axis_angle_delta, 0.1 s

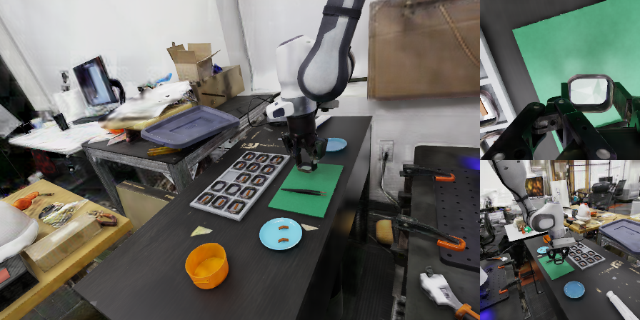R 456 -85 46, -2 1 -100, -96 27 2, 48. Camera 225 530 450, 54 -70 -47, -84 -50 -22

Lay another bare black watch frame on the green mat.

position: -3.1 0.0 -1.1; rotation: -0.13 -0.22 0.97 4.3; gripper: 0.8
